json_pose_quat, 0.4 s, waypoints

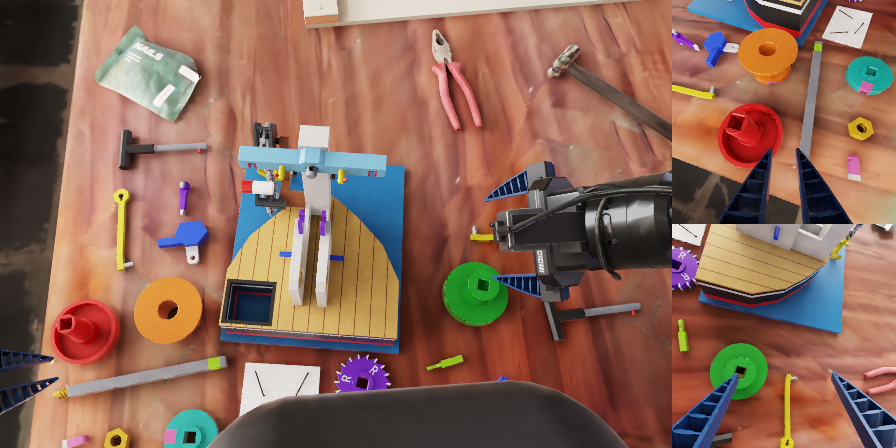R 352 -227 138, 25 47 -84, 96 2 29, 94. L 240 356 68, 24 -66 -71, -95 -31 -4, 23. Camera 134 -7 775, 37 -3 -93, -7 -100 0
{"right": {"position": [0.352, -0.227, 0.138], "rotation": [0.070, -0.647, -0.710, -0.271], "gripper": 0.094}, "left": {"position": [0.240, 0.356, 0.068], "rotation": [0.208, 0.742, -0.551, 0.319], "gripper": 0.023}}

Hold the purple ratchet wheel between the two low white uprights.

{"right": {"position": [0.298, -0.160, 0.124], "rotation": [0.071, -0.409, -0.891, -0.186], "gripper": 0.093}, "left": {"position": [0.227, 0.334, 0.042], "rotation": [0.255, 0.678, -0.627, 0.287], "gripper": 0.022}}
